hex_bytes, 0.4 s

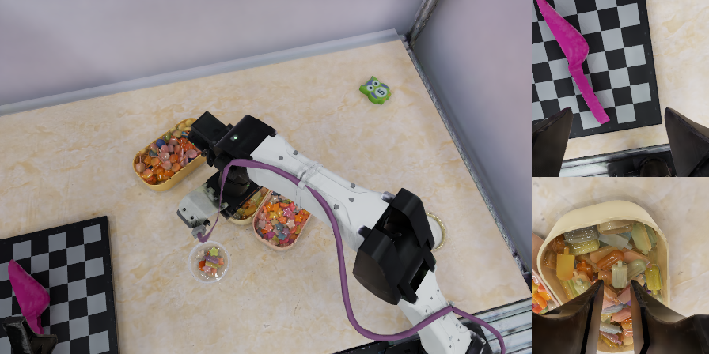R -49 687 244, -22 97 -8, -71 -11 69, 24. L -350 544 -39, -5 78 62, 100 -1 8, 85. Camera 740, 1 93 37, 100 -1 0

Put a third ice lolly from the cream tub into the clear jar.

802800802800800800B43800800800800800800003
